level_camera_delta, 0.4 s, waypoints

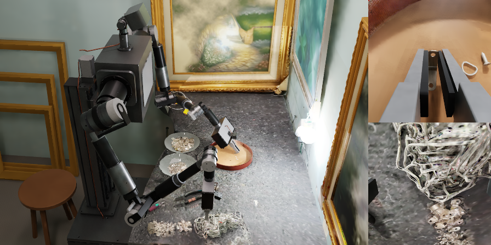R 94 1203 1141, -1 100 0, -10 0 -99, 82. L 269 1260 1596, 61 76 -21, -32 0 -95, 7. Camera 1287, 0 56 83, 100 0 0

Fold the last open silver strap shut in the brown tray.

R500500500 L495503501497501492493
